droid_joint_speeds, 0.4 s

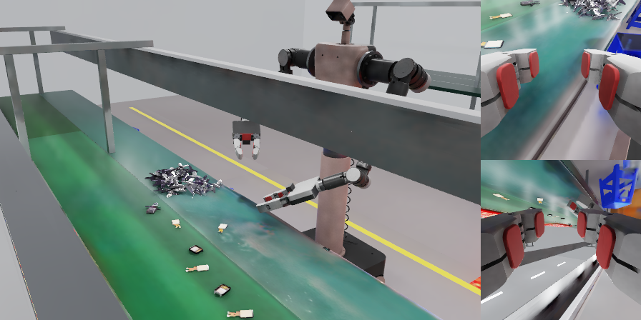R joints -89 101 -94 103 48 -67 -64, 503 -92 170, 48 80 -36, -86 52 1, 56. L joints -120 -82 161 -4 6 -53 -37, 600 180 48, 50 -73 -47, -83 -56 -2, 70. Torso joints 116. Base. Camera 1566 1522 855, -50 -79 -34, -84 54 0

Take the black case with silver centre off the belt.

[0.00, 0.00, 0.00, 0.00, 0.00, 0.00, 0.00, 0.48, 0.00, 0.00, 0.00, 0.00, 0.00, 0.00, 0.00, 0.35, 0.000, 0.047, 0.022, -0.009]
